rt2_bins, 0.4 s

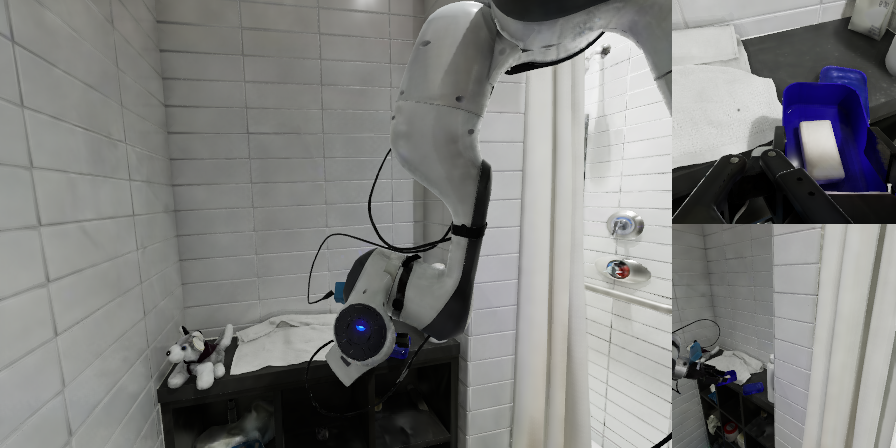R 524 -29 379, 56 -67 -49, -77 -64 0, 61. Camera 89 417 721, 79 -60 -10, -61 -79 -3

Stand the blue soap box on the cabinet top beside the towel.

0 184 56 117 128 129 128 194
